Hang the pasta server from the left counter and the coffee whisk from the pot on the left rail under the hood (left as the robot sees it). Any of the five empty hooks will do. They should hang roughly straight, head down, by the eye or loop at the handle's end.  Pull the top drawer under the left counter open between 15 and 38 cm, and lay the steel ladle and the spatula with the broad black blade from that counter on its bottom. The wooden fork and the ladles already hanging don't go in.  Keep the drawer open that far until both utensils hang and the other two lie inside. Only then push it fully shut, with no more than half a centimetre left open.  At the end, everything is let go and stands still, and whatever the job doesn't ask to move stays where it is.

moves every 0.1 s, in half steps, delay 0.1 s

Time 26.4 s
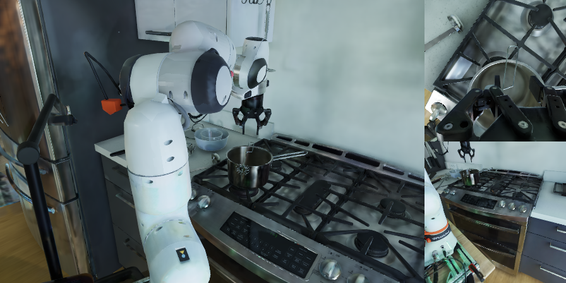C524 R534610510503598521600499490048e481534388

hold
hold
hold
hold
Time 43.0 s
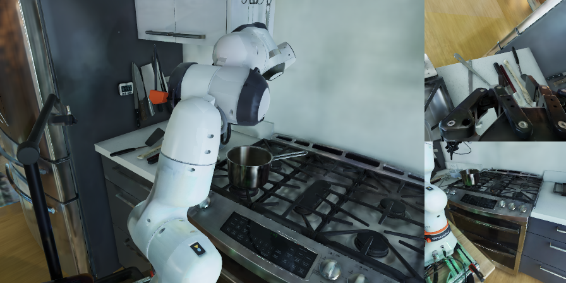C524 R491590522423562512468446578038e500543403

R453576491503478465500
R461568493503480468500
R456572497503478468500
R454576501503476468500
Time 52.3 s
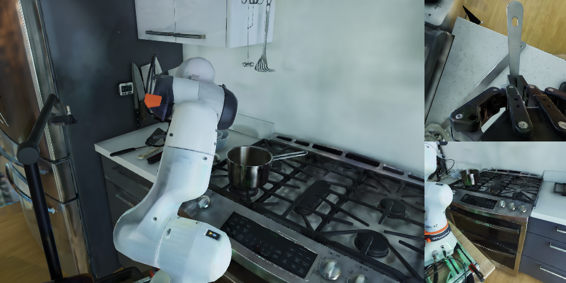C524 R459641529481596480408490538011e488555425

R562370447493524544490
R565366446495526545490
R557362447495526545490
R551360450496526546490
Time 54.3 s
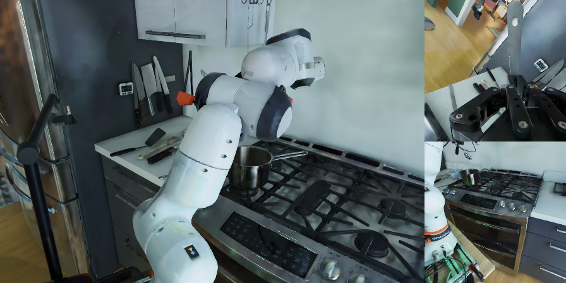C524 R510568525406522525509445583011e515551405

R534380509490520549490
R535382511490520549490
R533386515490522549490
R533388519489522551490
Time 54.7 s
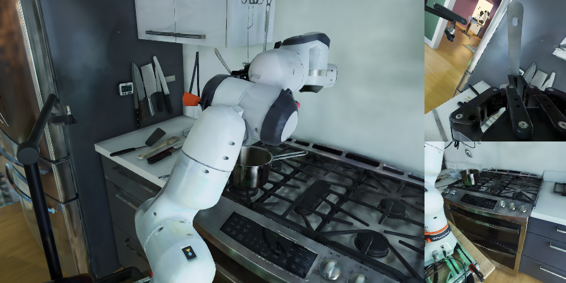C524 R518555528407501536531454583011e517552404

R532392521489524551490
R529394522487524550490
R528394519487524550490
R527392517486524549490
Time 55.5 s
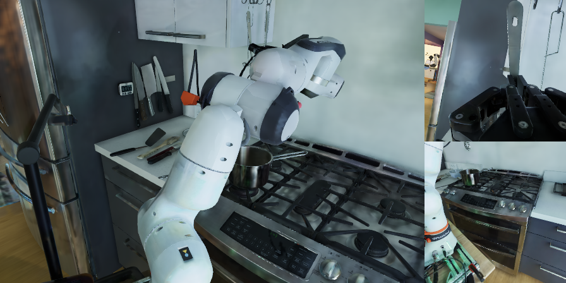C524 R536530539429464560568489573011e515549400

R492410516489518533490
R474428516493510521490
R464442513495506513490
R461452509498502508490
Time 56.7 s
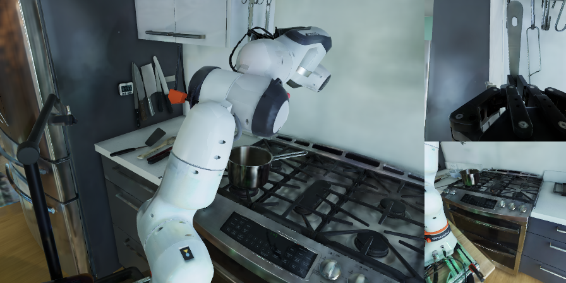C524 R532522547437460567573500569011e511546400

R480460494
R483460493
R484460492
R484460492
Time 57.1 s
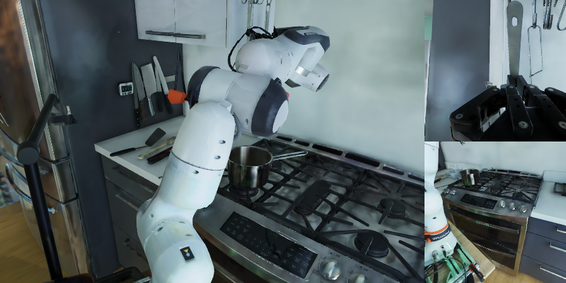C524 R531521547437459566573500569011e510546400

R484466492
R486478493
R491490495
hold
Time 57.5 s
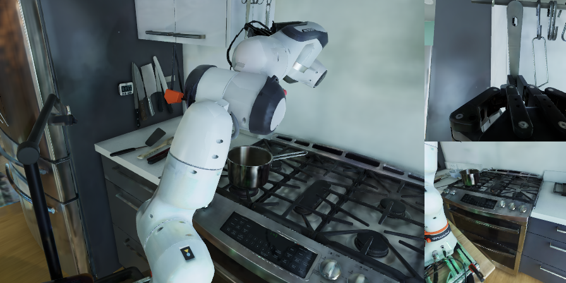C524 R529516546437458566572500569011e509545400

R503510499
R503512499
R503510499
R498504499
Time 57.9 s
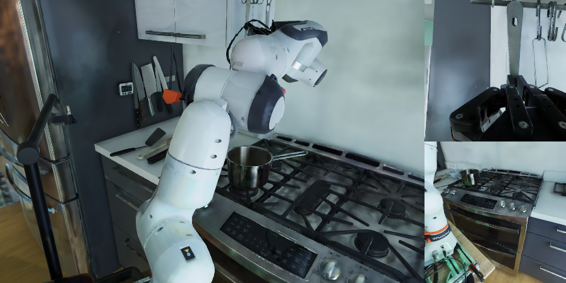C524 R530517546438458567573501568011e508545400

hold
R496498498
R496498498
hold
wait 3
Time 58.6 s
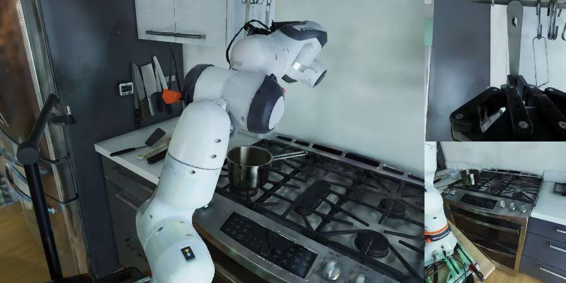C524 R529517546438459566573501569011e508544400

R497498501
R494494503
R492492507
R489490508
R490490511
R493492514
R496492516
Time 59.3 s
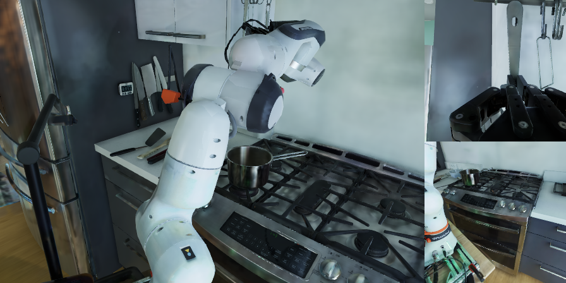C524 R527516547437459566572500569011e507544400

R498494517
R502494517
R505496516
R505496516
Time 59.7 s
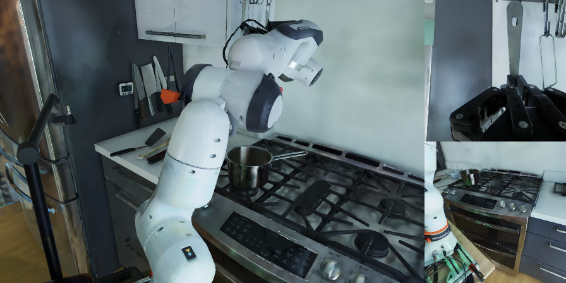C524 R526517548437459566572501569011e507544400

R508498515
R508500515
R508502515
R508506515
R508508515
R508508515
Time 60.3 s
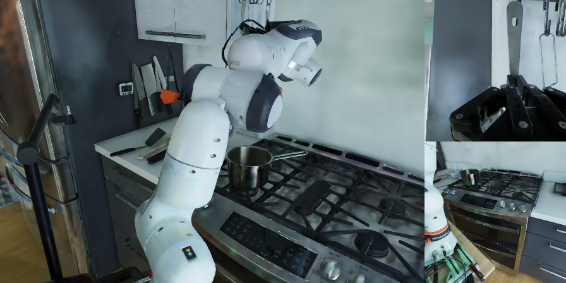C524 R525517548437459566572500569011e507544400

R509506514
R507506513
R507504513
R506502510
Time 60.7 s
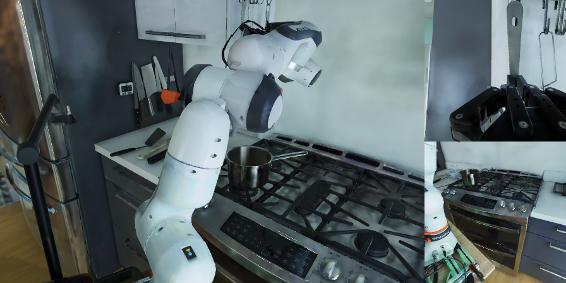C524 R526518549438459567573501569011e508545401

R504498509
R503494506
R503492504
R501494503
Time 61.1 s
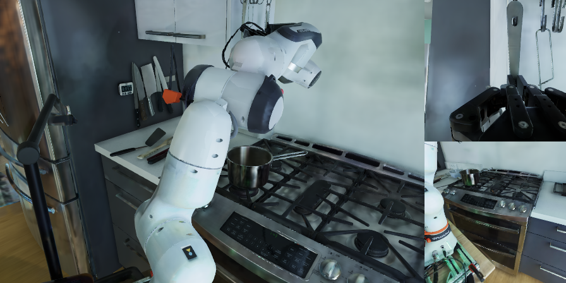C524 R526518550438458566573500568011e508545401

hold
hold
hold
R498504499
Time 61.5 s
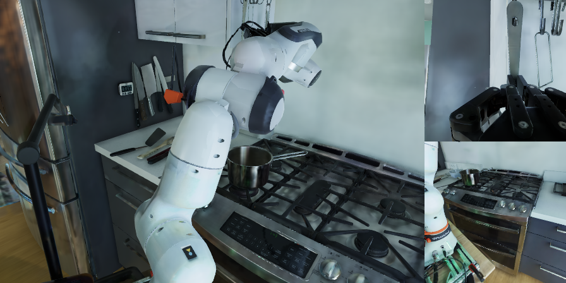C524 R526517550438458566573500568011e509546402

hold
hold
hold
hold
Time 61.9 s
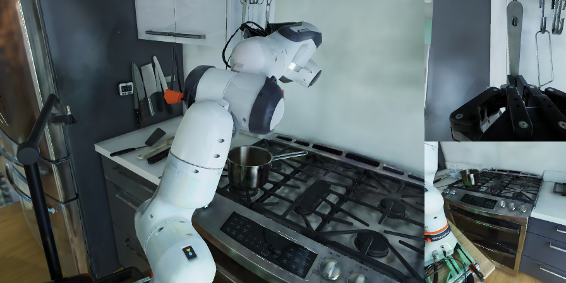C524 R526518550438458566573500569011e509546402

hold
R501502498
R501504498
R501506498
R501508498
R500510500
R498512499
R498510499
R496508498
R496508498
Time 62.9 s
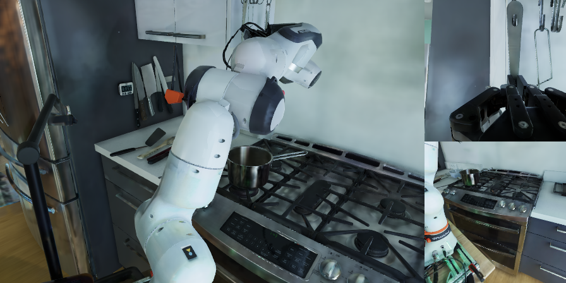C524 R527519550438458566573500569011e509546402

R497506496
R497506496
R497506496
R497506496
R497504496
R497500496
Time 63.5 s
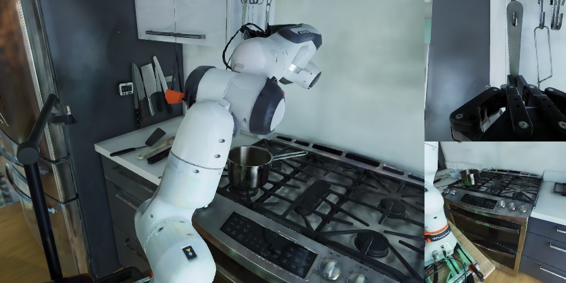C524 R526520551438459566573501569011e509546402

R498498495
R498496495
R498498495
R498498495
R497498496
R497498496
R497498496
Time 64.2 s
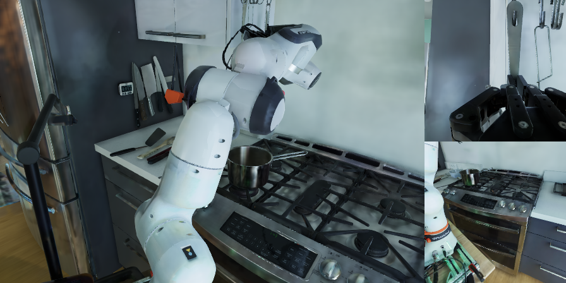C524 R526520550438459566573500569011e509546402

hold
hold
hold
hold
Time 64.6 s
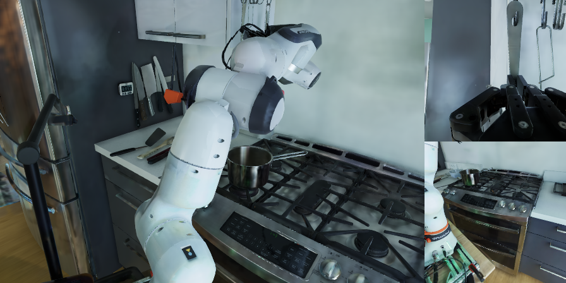C524 R526520550438459566573500569011e509545402

hold
R503502499498500499490
R503504499
R503510499495500497490
R502516501494500495490
R499520502494500495490
R499522502492500494490
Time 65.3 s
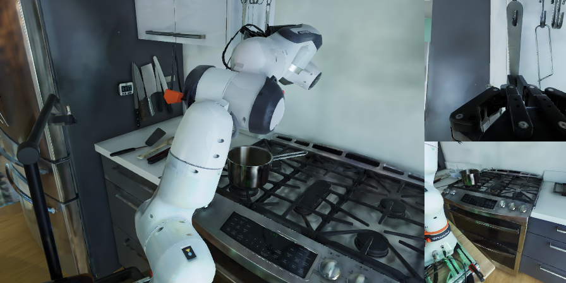C524 R526521550437460567573500568011e509545401

R499518502492500494490
R499514502494500495490
R500510500496500495519
R500510500496500495519
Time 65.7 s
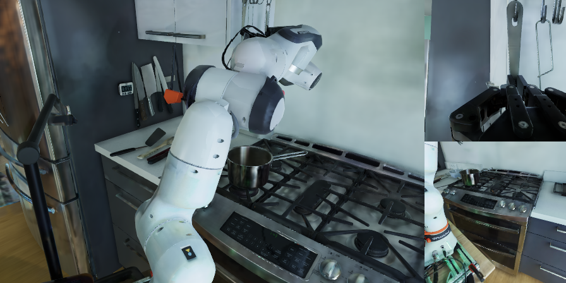C524 R526522550437461567573500568011e509545401

R499510502496500495519
R499510502496500495510
R499510502
R499508502
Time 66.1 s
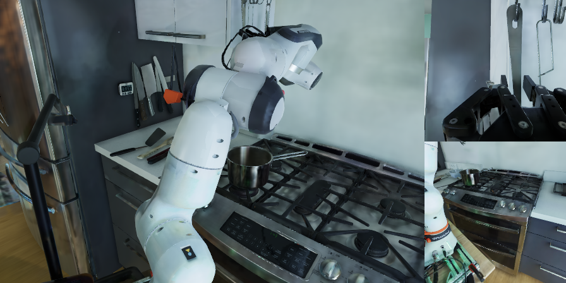C524 R526522550437462567573499568029e509545401

R499506502
R498502504
R498500504
R498500504
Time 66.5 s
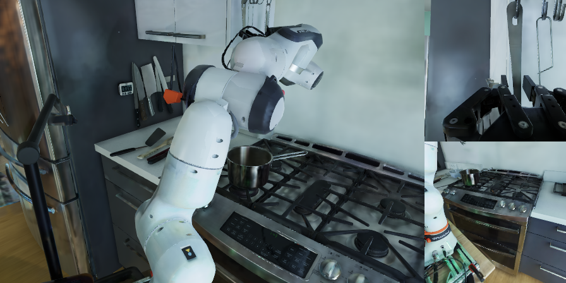C524 R526523550436463568573500568029e508545401

hold
hold
R520502479504494488500
R541506456508488477500
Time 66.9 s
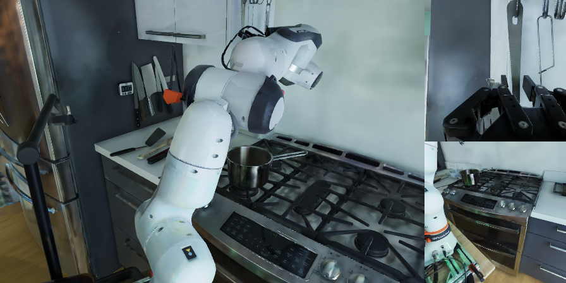C524 R526524549434466567572498569029e509545401

R548504448510486476500
R538518450516482470500
R515538458519478467500
R484556474522476462500
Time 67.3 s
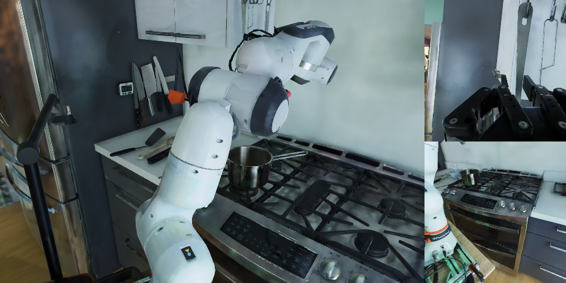C524 R529528540424476561565484575029e512547401

R465566486524474463500
R464556495523478469500
R458556498523478469500
R454558496524478467500
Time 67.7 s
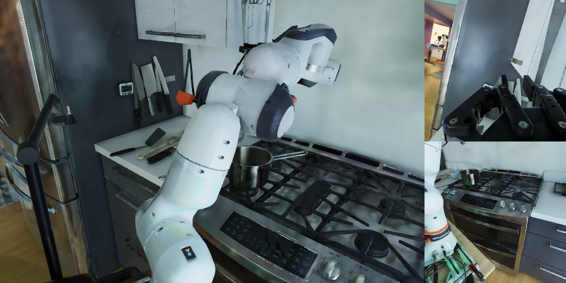C524 R523537538416485552554471579029e515549403

R462550496522482471500
R460552495523480469500
R456558493524480467500
R463550494522480471500
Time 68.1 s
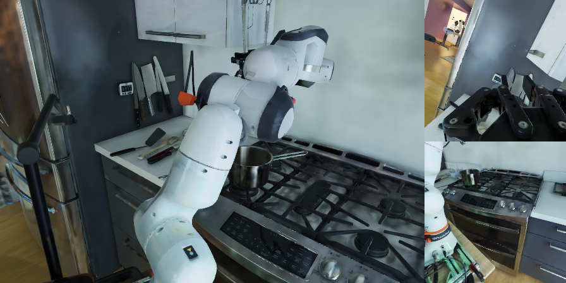C524 R515547537410497544541458581029e515551405

R460554495522480471500
R455558495523478469500
R462552496521480473500
R457556496522478471500
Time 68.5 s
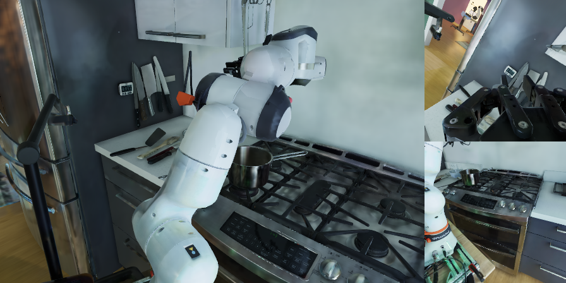C524 R508556536407510536526448581029e514551407

R454560494523476469500
R460552495521478473500
R456556493522478471500
R453560491521478468500
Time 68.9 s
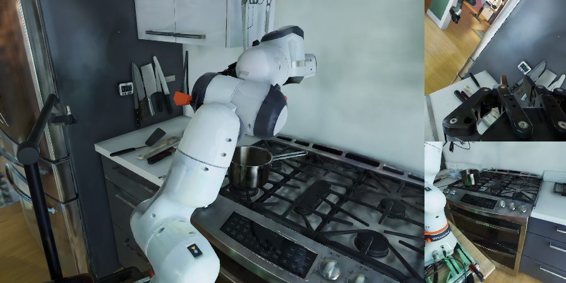C524 R501565534407522528510440580029e512551409

R459552492519480472500
R451556490520480470500
R447560490522480466500
R453554491520482470500
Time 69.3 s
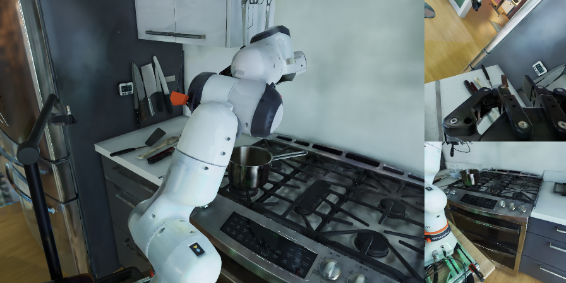C524 R494574533408535520492435576029e509550410

R447558493519482467500
R444564491521482464500
R452556493521484468500
R445560489521482468500
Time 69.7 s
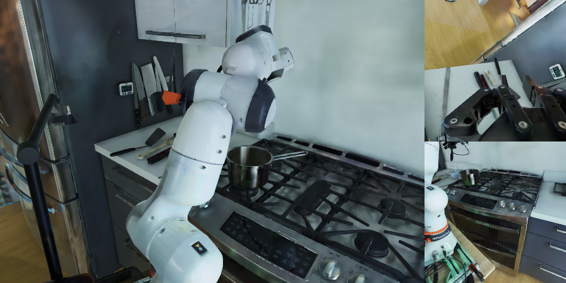C524 R486583532414548514474434570029e505548409

R442564485521480464500
R450556487520482470500
R444560486519480467500
R440564484520480466500
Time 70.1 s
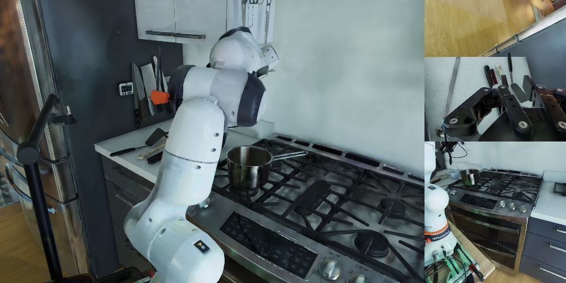C524 R479591530421561511458435564029e499545408

R450556487520482470500
R442558485519480467500
R439562483521476464500
R447554485519478469500
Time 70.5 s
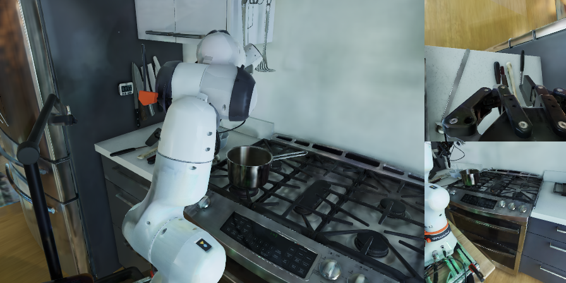C524 R472600528432573509443439556029e493542405

R439558483519478467500
R437562483520476466500
R447554485518478471500
R440556482517476468500
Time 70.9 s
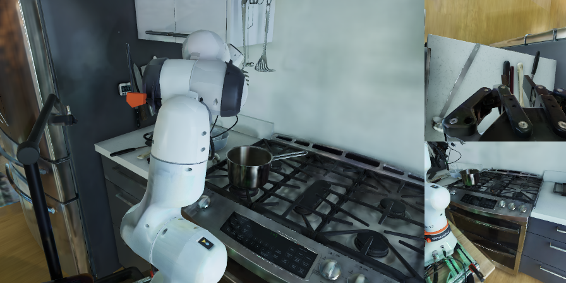C524 R464608527444582509429447547029e488539402

R438560481519474465500
R447550485518476471500
R440554482519476467500
R436558480519474465500
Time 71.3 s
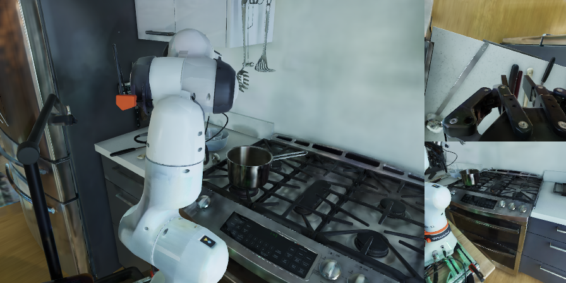C524 R457616525457590510418457538029e483538399

R448548484516476470500
R438552481517476468500
R437556483516476465500
R445546485513480471500
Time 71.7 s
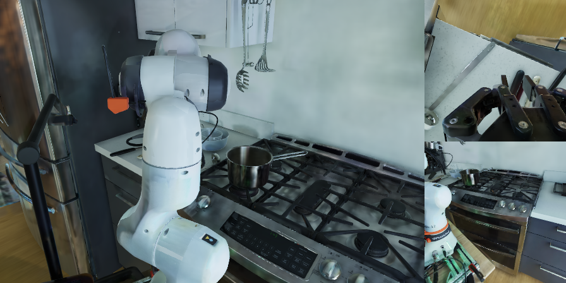C524 R450624522472595513408470526029e479537397

R437550483514478469500
R432554482516476465500
R444544486515480472500
R434550483513478471500
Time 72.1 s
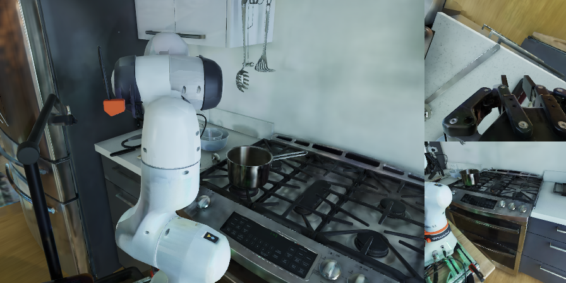C524 R443631520488598517403485516029e476536396

R430552483515476467500
R440544489512480473500
R427552489512478473500
R423560491513476471500
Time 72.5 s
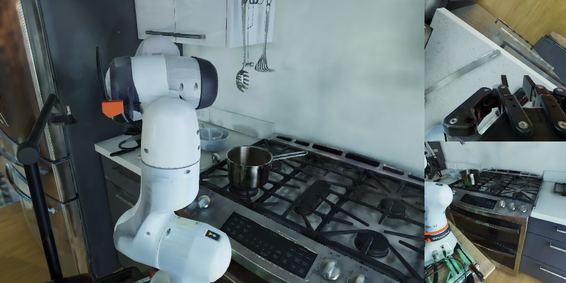C524 R437638517503597522400502508029e474537397

R432552496510478476500
R427562498511476474500
R428568500511474470500
R430580504514470465500
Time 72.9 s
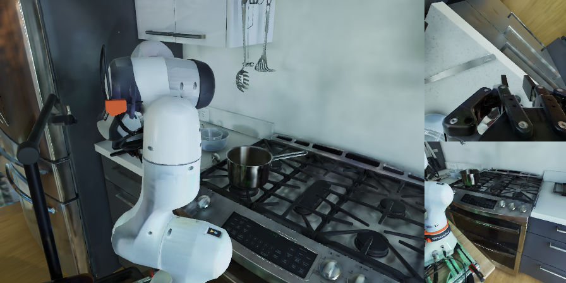C524 R430645516518593531402519500029e472538401

R433590503512470461500
R446596508511472458500
R457596513512472456500
R463590523511474458500
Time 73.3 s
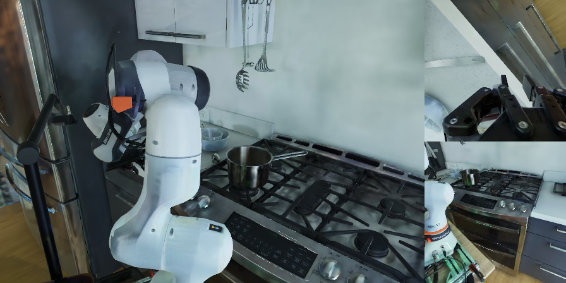C524 R425659515535583543411544489029e469544410

R467582528511476463500
R470570527508480468500
R470550523504486480500
R472540519502488483500
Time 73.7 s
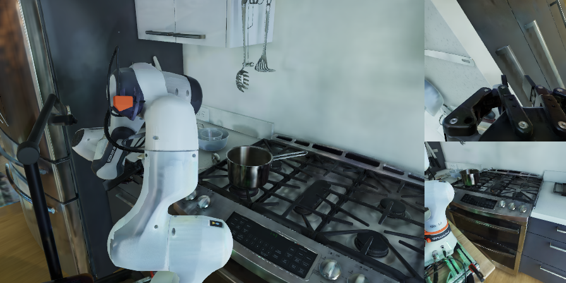C524 R424668517543575550419557485029e466548417

R473532517501490485500
R474532516501490485500
R471532512503490486500
R472534510502490488500
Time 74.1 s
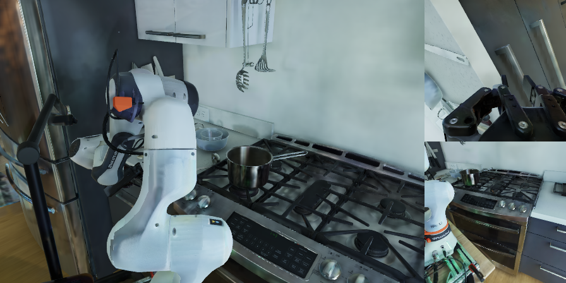C524 R424671518547570554424563484029e464551421

R472534510501490489500
R473532508499492488500
R473530508499492488500
R473526508499494493500
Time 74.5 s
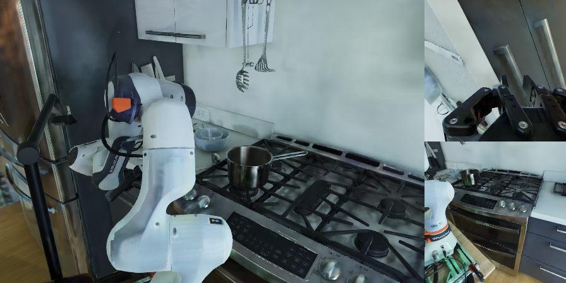C524 R424674519549567556428567483029e462553423

R472522506498494495500
R473516504497496496500
R475514505
R474512502
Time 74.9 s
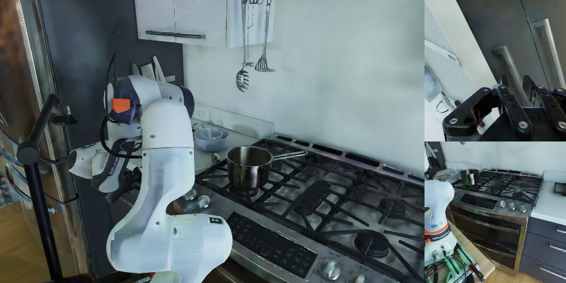C524 R424675520549566557429568483029e461555424

R474514502
R477514501
R483510502
R492506503
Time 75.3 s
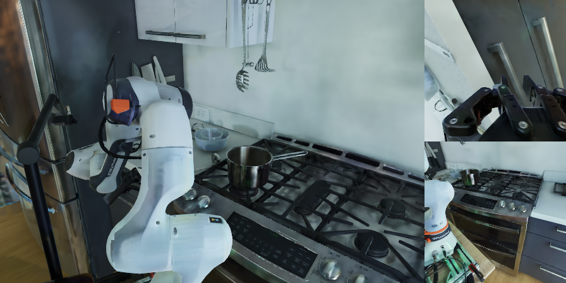C524 R421677520549566557430569482029e460556425

hold
hold
R501496498
R502496496
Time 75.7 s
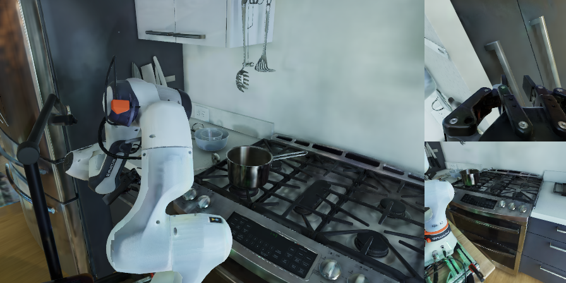C524 R420677520549566557430569481029e459557426

R502496496
R504498497
R505498498
R504498497
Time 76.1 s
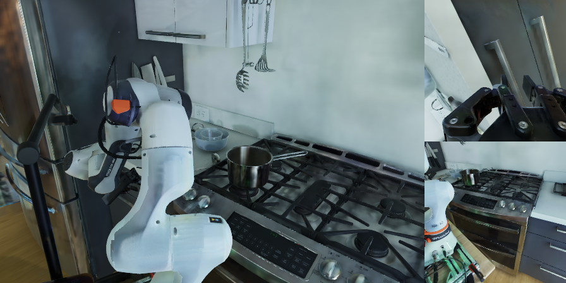C524 R420677520549566557430569481029e460557426

R504498497
R502498496
R500498496
R500498496
R502498496
R502498496
R502498496
R502498496
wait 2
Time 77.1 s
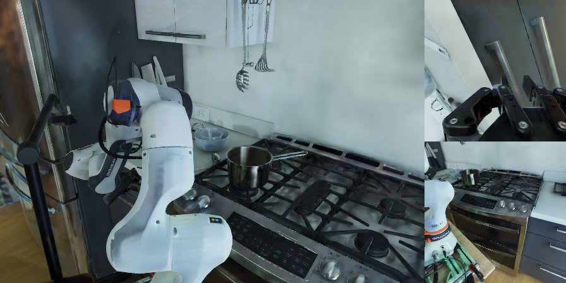C524 R421677520549566557430569480029e460557426

hold
hold
hold
hold
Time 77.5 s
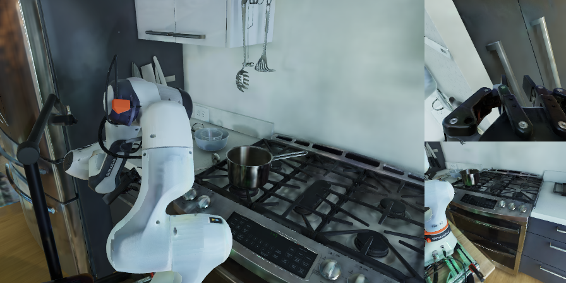C524 R421676520549566557430569481029e460557425

hold
R505514507495490488500
R512526515490480477500
R520534526486472466500
R526542536483468459500
R526546541482468457500
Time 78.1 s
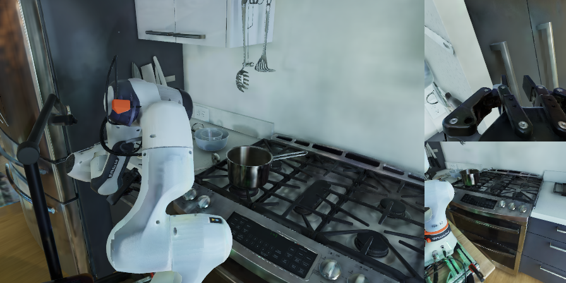C524 R424678521550563559442575469029e460558427

R523546546482468457500
R513538543490476468500
R505532541495486479500
R497522532499494488500
